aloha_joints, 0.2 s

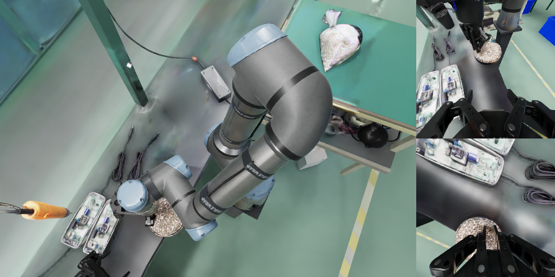R joints -27 -81 -144 -45 90 32, 262 -92 44, 0 0 -100, 50 -87 0, 22. L joints -74 -73 -145 -72 61 126, 264 106 84, -15 -55 -82, -96 27 0, 87. Camera 49 -90 1073, 15 -29 -95, -89 -46 0
[-1.287, -1.267, -2.528, -1.263, 1.060, 2.206, 0.99, -0.477, -1.412, -2.514, -0.789, 1.575, 0.565, 0.25]

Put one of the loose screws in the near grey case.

[-1.287, -1.267, -2.528, -1.263, 1.060, 2.206, 0.99, -0.478, -1.413, -2.517, -0.786, 1.575, 0.558, 0.00]
